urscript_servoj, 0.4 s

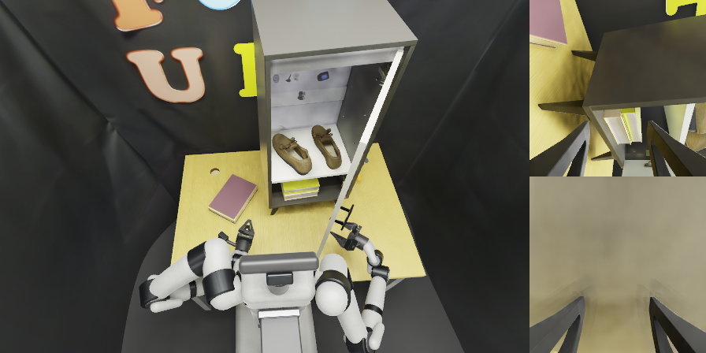R joints 50 30 43 -120 24 -54 -70, 279 -266 255, 63 77 -8, 58 -40 71, 53. L joints 3 67 -73 -136 103 -58 -17, 327 101 223, 97 -22 -13, 9 -20 97, 46. Camera -195 23 1364, 56 0 -83, -4 -100 -3
servoj([0.8805, 0.5193, 0.7488, -2.0905, 0.4157, -0.9417, -1.2266]) # right
rq_move(105) # right
servoj([0.0567, 1.1770, -1.2723, -2.3764, 1.7894, -1.0201, -0.2902]) # left
rq_move(124) # left

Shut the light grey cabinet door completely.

servoj([0.8826, 0.2793, 0.6707, -2.2680, 0.2077, -0.7803, -1.1850]) # right
rq_move(102) # right
servoj([0.0505, 1.1747, -1.2812, -2.3629, 1.7890, -1.0269, -0.2936]) # left
rq_move(121) # left
